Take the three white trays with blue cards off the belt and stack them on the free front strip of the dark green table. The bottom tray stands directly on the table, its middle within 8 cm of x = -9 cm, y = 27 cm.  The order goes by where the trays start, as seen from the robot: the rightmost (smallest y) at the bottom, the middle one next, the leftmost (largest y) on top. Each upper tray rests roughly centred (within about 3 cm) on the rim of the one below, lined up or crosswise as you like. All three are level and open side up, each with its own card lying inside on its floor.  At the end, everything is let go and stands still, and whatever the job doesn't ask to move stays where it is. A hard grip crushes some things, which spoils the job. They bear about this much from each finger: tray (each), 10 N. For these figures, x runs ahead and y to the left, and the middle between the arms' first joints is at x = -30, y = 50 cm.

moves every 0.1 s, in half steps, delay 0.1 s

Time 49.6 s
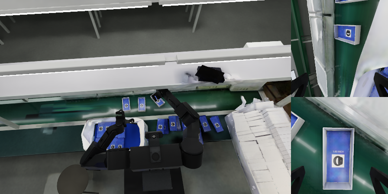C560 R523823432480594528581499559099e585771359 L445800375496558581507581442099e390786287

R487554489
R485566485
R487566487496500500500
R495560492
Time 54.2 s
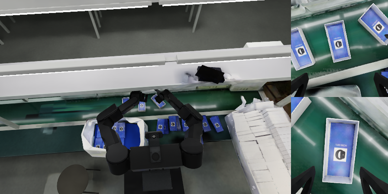C560 R527822421478595524572499569068e593772355 L483799409507597524599496485099e419759353

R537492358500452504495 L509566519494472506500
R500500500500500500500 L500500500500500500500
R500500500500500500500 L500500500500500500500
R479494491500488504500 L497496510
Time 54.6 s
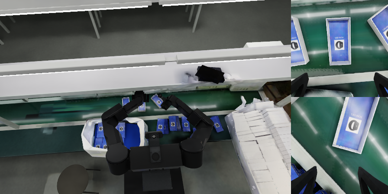C560 R534821407475595519560499580062e608772346 L485806411502598521600498498099e426760356

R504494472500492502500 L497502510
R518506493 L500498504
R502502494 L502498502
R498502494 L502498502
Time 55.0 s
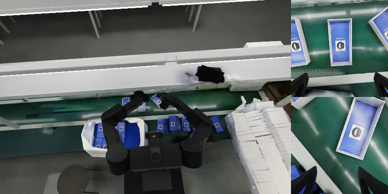C560 R533820406473594519556499583062e607772347 L483806412502598522600498499099e425760356

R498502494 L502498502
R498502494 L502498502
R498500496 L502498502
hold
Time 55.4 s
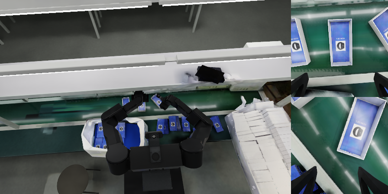C560 R533821406473594519556500583062e607772346 L483806412502598522600499499099e425760356

hold
hold
R495500516500508502538
R492500536500516502538
R484508563500532500524
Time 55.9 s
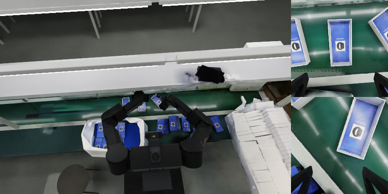C560 R533821406473595519559500581086e605773347 L484806412502598522600499499099e425760356

R475514585502546500505
R471522584504538502500e433502540
R481532575502528502500e442496536
R503538548500516496500
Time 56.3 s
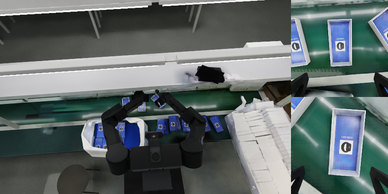C560 R527825419476594526577501564099e596775351 L484806412502598522600499499099e425760356

R509540523498508496500
R505524508
R499510508
R498504506
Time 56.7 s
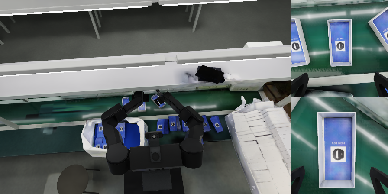C560 R529830423478594527580501560099e593775353 L484806412502598522600499499099e425760356

R500504506
R498502506
R500504506
R498502506
hold
